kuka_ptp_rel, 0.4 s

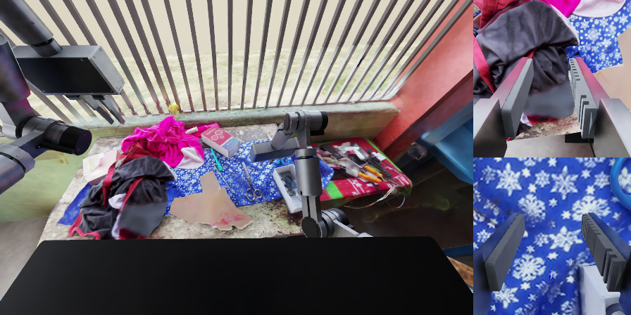R joints 141 -116 -86 -74 -22 109 -6, 563 -129 46, 28 4 -96, 18 -98 1, 37. L joints -166 -84 117 -102 -64 150 -67, 501 331 337, 15 0 -99, 0 -100 0, 23. Torso joints 648. Base. Head 0 52. Camera 145 0 611, 62 0 -78, -1 -100 0

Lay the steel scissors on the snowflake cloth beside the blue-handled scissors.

R: PTP_REL {A1 -6.90, A2 -4.51, A3 -11.32, A4 -1.73, A5 2.62, A6 -1.47, A7 8.24}
L: GRIP(22.1)
